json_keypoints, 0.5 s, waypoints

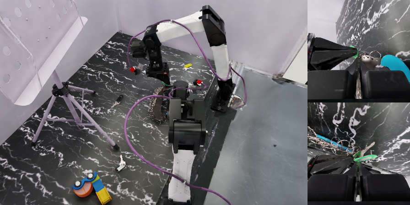R 265 -188 92, -21 11 -97, 34 -93 -18, 2. L 248 -168 84, 43 -83 -34, -49 11 -87, 2. Camera -4 472 844, 28 -55 -79, -89 -45 0
{"right": {"points": [290.3, -200.3, 208.5, 261.0, -177.5, 93.8, 268.3, -197.6, 90.0]}, "left": {"points": [196.8, -68.1, 125.1, 243.1, -167.1, 74.4, 253.7, -169.4, 93.1]}}

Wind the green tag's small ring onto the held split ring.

{"right": {"points": [297.5, -199.9, 217.4, 269.9, -176.4, 102.6, 276.6, -194.9, 98.9]}, "left": {"points": [197.2, -69.1, 127.6, 244.5, -169.5, 80.9, 254.0, -171.2, 98.5]}}
